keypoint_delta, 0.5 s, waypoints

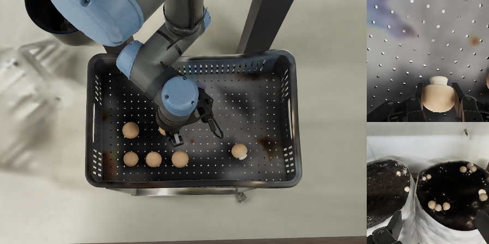R 298 520 1004, -4 54 84, 100 1 4, 88. L -61 1207 211, -14 99 -5, 33 0 -94, 37. Camera 1892, -1 98 19, 100 1 0

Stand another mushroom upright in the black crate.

R500500500495500500504500500 L513521502465494528489494457
